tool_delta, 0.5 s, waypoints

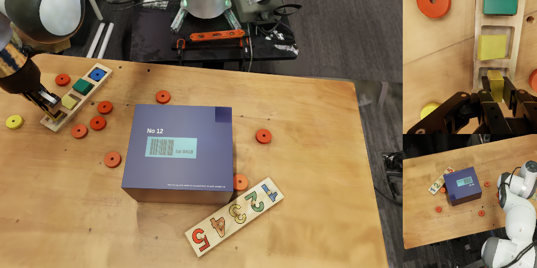R -347 518 321, 0 100 0, 87 0 -49, 16. Camera 556, 0 89 45, 100 -1 0

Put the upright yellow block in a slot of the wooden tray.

R497502507500500500519
